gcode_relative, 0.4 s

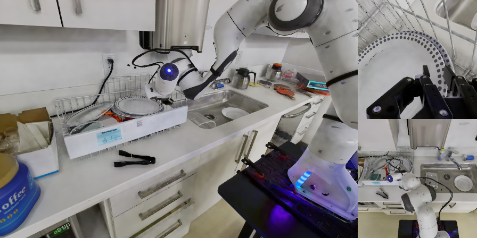R 710 225 264, 66 -32 -68, -69 -61 -38, 29. Camera -38 701 669, 66 -56 -50, -60 -79 9

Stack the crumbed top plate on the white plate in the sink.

G91 G1 X-2.8 Y-8.7 Z-22.6 A-0.8 B-0.1 C-0.1 S30.3
